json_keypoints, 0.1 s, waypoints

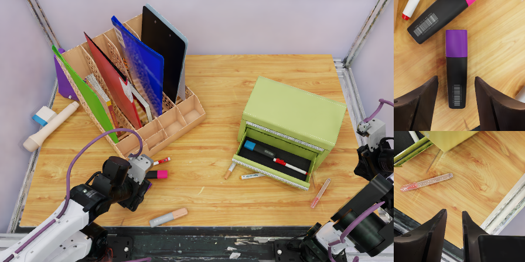R 207 -441 147, 47 35 -81, 59 -81 -1, 21. L 163 207 34, 48 -34 -81, -57 -82 0, 46. Camera -167 7 972, 51 1 -86, 2 -100 -1
{"right": {"points": [150.8, -483.3, 244.6, 194.9, -424.4, 147.5, 219.1, -457.8, 147.0]}, "left": {"points": [104.9, 248.1, 130.9, 143.7, 180.5, 33.9, 181.4, 234.4, 33.8]}}

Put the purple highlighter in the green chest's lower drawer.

{"right": {"points": [151.0, -483.4, 244.9, 193.9, -423.9, 147.7, 218.6, -457.3, 147.0]}, "left": {"points": [109.9, 243.6, 128.6, 147.1, 178.9, 29.1, 184.3, 233.2, 29.4]}}
